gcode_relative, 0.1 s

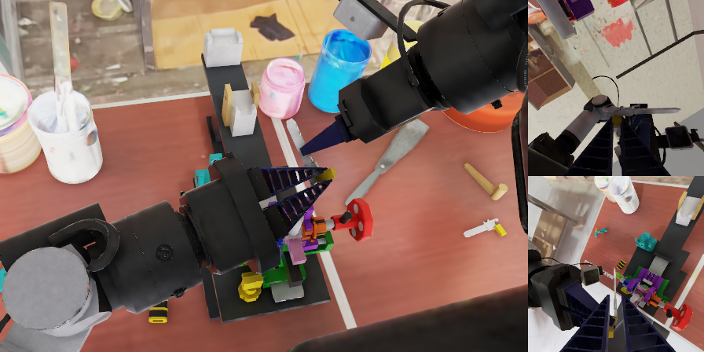R 325 -3 409, 24 56 -79, 44 -79 -43, 17. L 290 -3 398, 25 -97 3, 87 23 43, 11. Camera 38 198 856, 49 -26 -83, -28 -95 14

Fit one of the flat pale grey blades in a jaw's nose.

T1 G91 G1 X0.0 Y0.0 Z0.0 A0.0 B0.0 C0.0 S16.2
T2 G91 G1 X0.0 Y0.0 Z0.0 A0.0 B0.0 C0.0 S0.0
